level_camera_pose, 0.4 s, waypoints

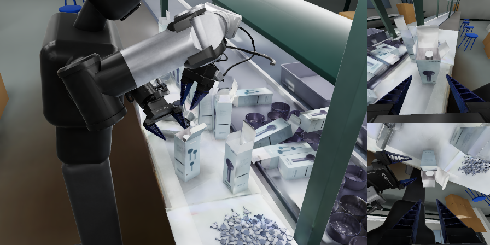R 9 537 922, -33 91 -27, 65 1 -76, 42. L -35 680 974, 59 37 -71, -77 0 -64, 94. Camera 832, 0 55 84, 100 0 0
R502634481467591473565501424042 L491670494559537429423500436094

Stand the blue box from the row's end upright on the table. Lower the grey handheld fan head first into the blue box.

R503634481468591473565500424041 L491670494560537429423500436095
